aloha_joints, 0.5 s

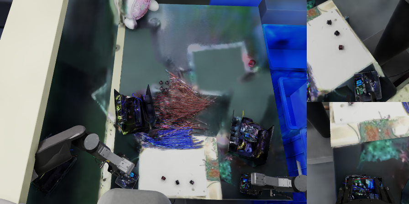R joints 51 95 -103 -81 31 -35 48, 208 -437 34, 8 56 -82, 99 -14 1, 44. L joints -58 62 83 -118 -13 16 -64, 247 94 115, -22 -44 -87, -86 50 -4, 44. Camera 77 -15 1195, 40 -1 -92, 2 -100 2
[-1.011, 1.089, 1.447, -2.062, -0.219, 0.271, -1.125, 0.62, 0.893, 1.659, -1.801, -1.415, 0.547, -0.604, 0.846, 0.62]

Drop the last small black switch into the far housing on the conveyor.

[-0.977, 0.833, 1.467, -1.958, -0.236, 0.391, -1.064, 0.63, 0.893, 1.659, -1.801, -1.415, 0.547, -0.604, 0.846, 0.00]
